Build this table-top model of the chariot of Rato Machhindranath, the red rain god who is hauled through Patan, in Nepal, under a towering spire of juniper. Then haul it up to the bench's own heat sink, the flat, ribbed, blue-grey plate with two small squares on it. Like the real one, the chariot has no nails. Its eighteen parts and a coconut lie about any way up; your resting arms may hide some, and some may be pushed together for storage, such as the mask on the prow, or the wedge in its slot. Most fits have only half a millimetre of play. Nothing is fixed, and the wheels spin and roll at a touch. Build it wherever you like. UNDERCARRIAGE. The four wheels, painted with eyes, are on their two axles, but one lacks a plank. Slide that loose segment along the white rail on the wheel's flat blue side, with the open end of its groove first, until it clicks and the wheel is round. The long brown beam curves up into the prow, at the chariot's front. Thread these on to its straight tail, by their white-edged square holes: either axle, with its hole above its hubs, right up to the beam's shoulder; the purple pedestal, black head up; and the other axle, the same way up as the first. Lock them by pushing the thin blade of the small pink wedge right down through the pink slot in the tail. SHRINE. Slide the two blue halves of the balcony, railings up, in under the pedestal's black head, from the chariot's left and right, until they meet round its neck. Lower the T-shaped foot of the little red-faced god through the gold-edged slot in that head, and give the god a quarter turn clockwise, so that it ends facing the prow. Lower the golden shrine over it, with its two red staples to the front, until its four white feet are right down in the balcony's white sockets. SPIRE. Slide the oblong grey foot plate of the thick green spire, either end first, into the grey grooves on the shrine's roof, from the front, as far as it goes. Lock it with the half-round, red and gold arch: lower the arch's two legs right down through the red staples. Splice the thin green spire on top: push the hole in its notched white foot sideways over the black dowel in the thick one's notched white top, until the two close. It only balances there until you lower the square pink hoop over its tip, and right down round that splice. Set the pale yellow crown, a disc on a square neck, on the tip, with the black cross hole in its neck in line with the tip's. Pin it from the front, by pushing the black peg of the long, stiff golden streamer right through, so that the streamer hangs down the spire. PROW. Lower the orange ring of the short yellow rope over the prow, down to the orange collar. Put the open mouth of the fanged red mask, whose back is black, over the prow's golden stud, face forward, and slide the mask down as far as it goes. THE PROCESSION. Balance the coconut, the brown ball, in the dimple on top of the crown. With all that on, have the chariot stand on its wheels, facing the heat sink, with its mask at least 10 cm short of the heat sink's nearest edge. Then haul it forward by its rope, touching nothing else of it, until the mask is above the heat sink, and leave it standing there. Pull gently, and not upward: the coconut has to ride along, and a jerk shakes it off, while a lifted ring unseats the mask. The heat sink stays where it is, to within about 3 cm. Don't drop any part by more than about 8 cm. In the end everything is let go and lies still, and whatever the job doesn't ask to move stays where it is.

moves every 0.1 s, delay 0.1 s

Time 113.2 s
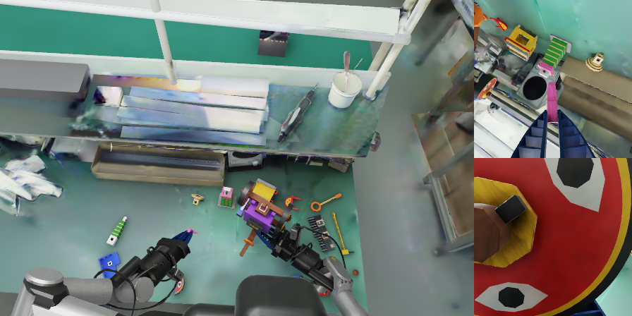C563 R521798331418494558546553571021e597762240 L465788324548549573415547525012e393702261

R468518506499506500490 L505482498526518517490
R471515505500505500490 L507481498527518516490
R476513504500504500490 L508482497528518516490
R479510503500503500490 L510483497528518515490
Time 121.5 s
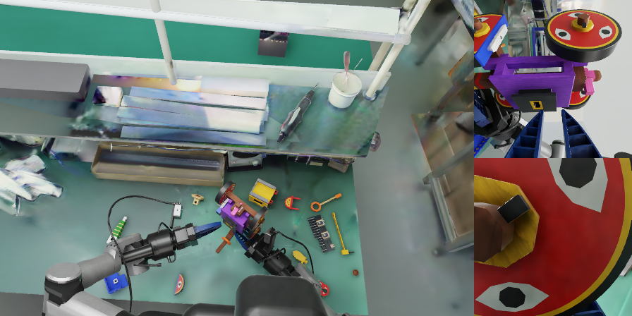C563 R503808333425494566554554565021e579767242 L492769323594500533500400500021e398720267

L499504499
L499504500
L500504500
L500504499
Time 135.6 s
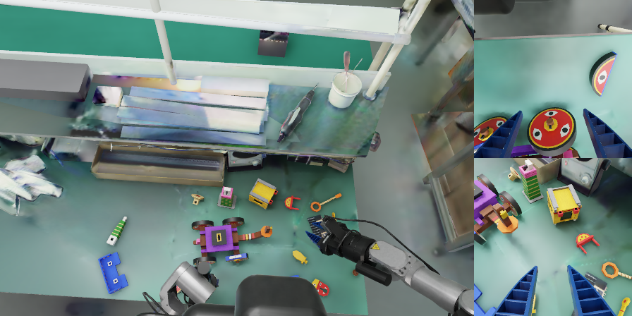C563 R571791327445567550566499575036e635696251 L471820283500600507400499507072e433766231

L453527507475509503500
L466518515483505502500e483488545
L478511516490502501500
L491505509495502500500
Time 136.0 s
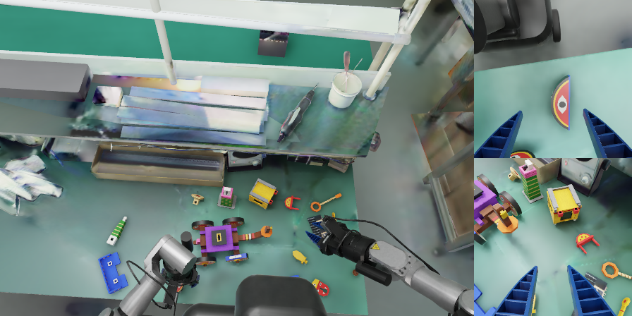C563 R571791327445567550566499575036e635696251 L455829284497597477402501517072e422761245

L497501504e497497508
hold
hold
hold
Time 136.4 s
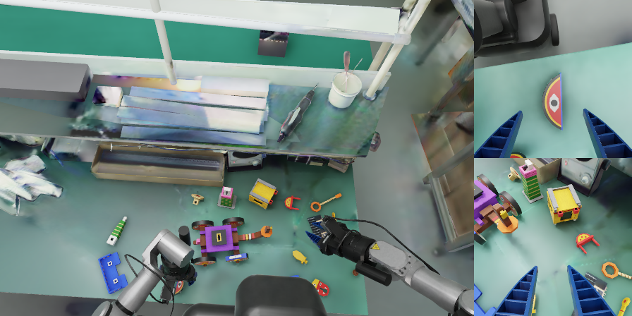C563 R571791327445567550566499575036e635696251 L453830285496597474402501518072e421760249

hold
L501506499500500500482
L501512497500500500482
L500517495500500500489e493494503
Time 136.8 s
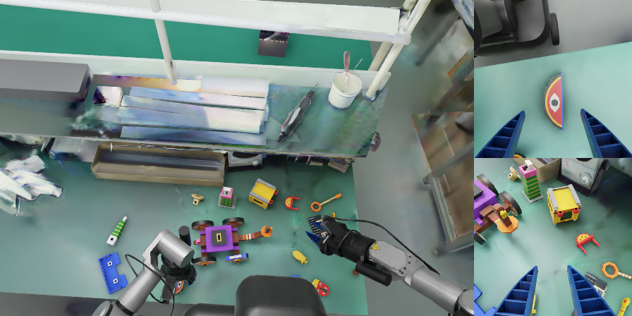C563 R571791327445567550566499575036e635696251 L454831286497597475402501518062e421760249

L499520494e491493504
L496516495
L498511496
L498506498
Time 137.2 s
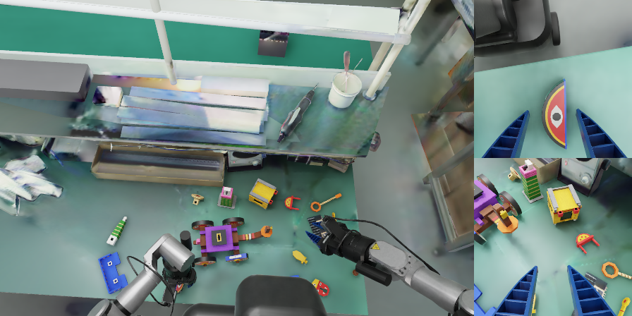C563 R571791327445567550566499575036e635696251 L454838284497597475402501518056e419759250

L500503498e496497504
Le496496505
hold
L499500500500501500460
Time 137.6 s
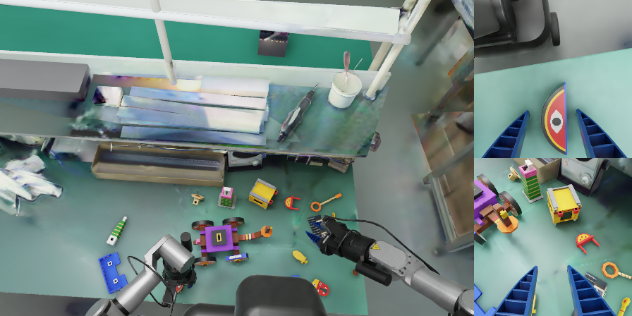C563 R571791327445567550566499575036e635696251 L454839283497597475402501518056e418758250

L499500500500500500460
L499500500500500500472
L500500500500500500488
L500500500500500500488
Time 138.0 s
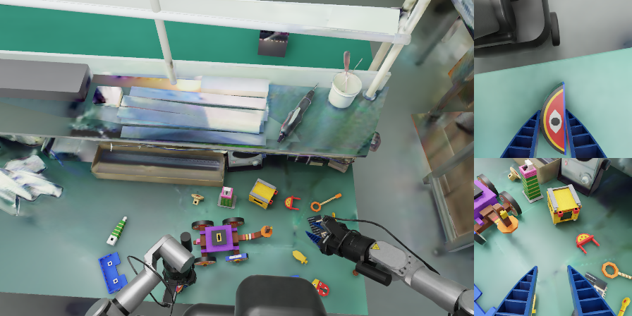C563 R571791327445567550566499575036e634695252 L454839283497597475402501518028e417757250

L500500500500500500488
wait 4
R491496503 L500493500
R482492505501498501500 L500485500
R462482512504494502500 L498471508503498496490
R449476516505493504500 L495461516507496491490e470474498
R438470519506492504500 L494456531514492483490e460465484
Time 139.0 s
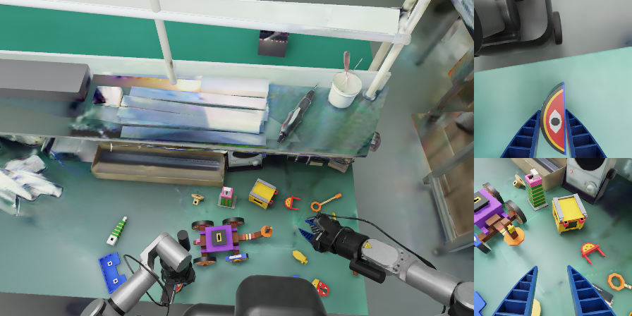C563 R562788330441565549564500577036e633694256 L454831285502597477402506517028e414755249

R437470520506492504500 L495454541520490478490
R435469519506491504500 L502454546522487475490
R436469519506492505500 L509455547522487473490
R438470518506492504500 L519456547522487473490
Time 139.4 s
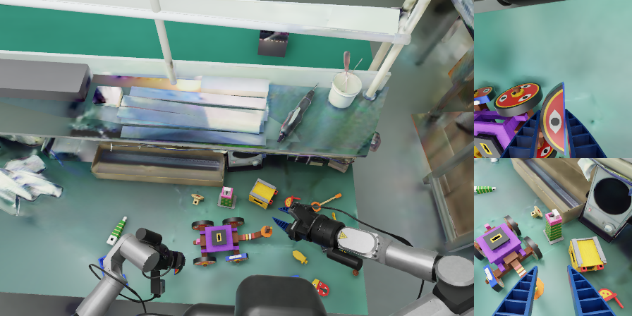C563 R537777337432557547556498583036e625692271 L455812302535593507406534509028e403745238

R442472518506493504500 L526457546521486474490
R457479515504495503500 L536459542520488475490
R470485510503497502500 L540461541519489476490
R486492506 L546463538517490478490
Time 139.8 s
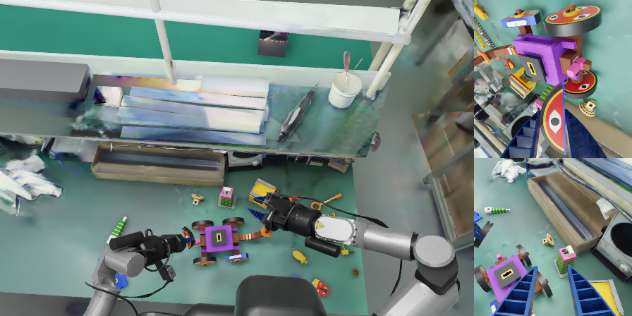C563 R517768342426551544549496587036e616691282 L467795321560568542423563509028e409750229

R495496502 L548464537517490479490
R501499502 L553466535517491480490
R501499502 L555468533515492480490
L555471530513493482490
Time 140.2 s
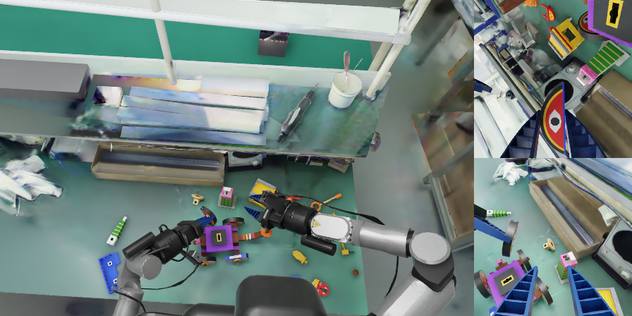C563 R514766342425550544548495588036e615691283 L486780337568535564442580518028e425762228

L553473528513493484490
L541481519509496488490
L529488512505498492490e509504512
L513494507503498497490e497500508
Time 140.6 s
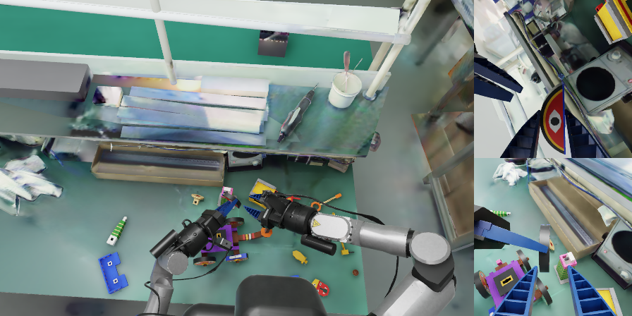C563 R514766343425550544548495587036e615691283 L504771348567511574457586527028e441769232

L506499500
hold
hold
hold
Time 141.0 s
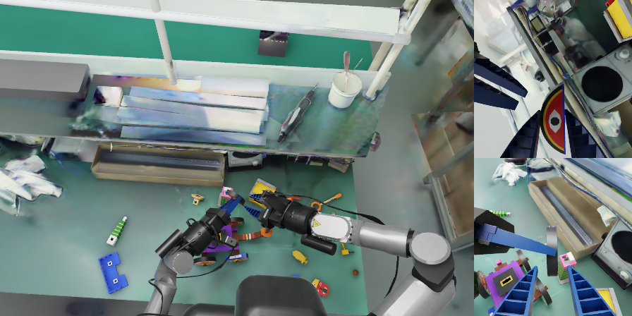C563 R514766343425550544548495587036e614691283 L506770349566509574458586528028e440769233

hold
R495503502500499500506
R491506505500499500506
R486510507
R484512509
R486509508
